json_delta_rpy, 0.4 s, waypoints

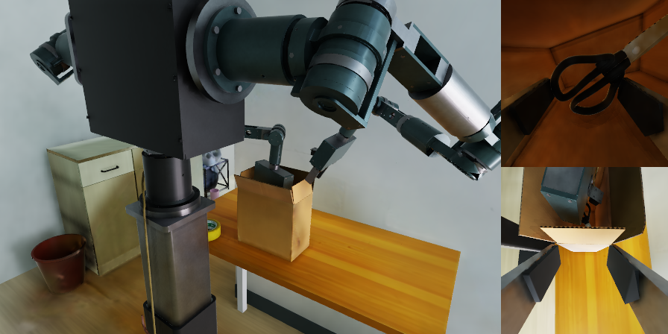R 508 -124 304, -1 49 -87, 100 2 0, 51. L 494 37 148, -1 10 -100, -24 -97 -9, 70. Base. Camera -369 -563 685, 74 58 -34, 62 -78 0

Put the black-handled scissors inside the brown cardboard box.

{"right": {"position": {"x": -0.2, "y": 0.0, "z": -0.2}, "rotation": {"roll": 0.0, "pitch": 0.1, "yaw": 0.0}, "grip": 0.62}, "left": {"position": {"x": 0.6, "y": 2.1, "z": -63.0}, "rotation": {"roll": -1.8, "pitch": -0.1, "yaw": 0.0}, "grip": 0.37}}
